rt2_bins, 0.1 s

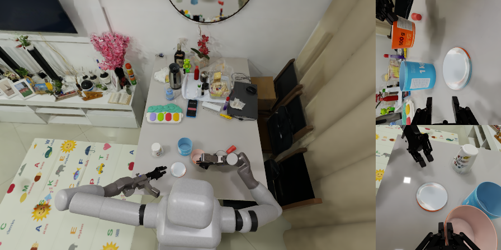R 338 -40 151, 11 77 -63, 98 0 18, 4. L 299 173 81, 54 -73 -42, -47 15 -87, 33. Camera -85 9 1313, 51 2 -86, 5 -100 1

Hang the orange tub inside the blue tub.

0 140 140 140 128 128 128 255 133 133 133 113 136 142 91
